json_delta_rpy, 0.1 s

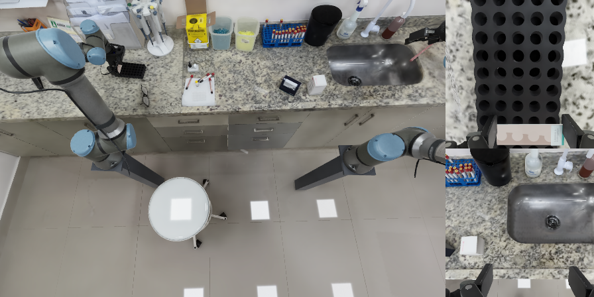R 363 -715 399, 47 2 -88, 2 -100 -1, 87. L 532 674 25, 4 0 -100, -100 8 -4, 75. Camera -309 27 1039, 32 2 -95, 2 -100 -1

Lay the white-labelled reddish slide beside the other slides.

{"left": {"position": {"x": 0.5, "y": 0.2, "z": 1.1}, "rotation": {"roll": 0.0, "pitch": -0.2, "yaw": 0.0}, "grip": 0.84}}
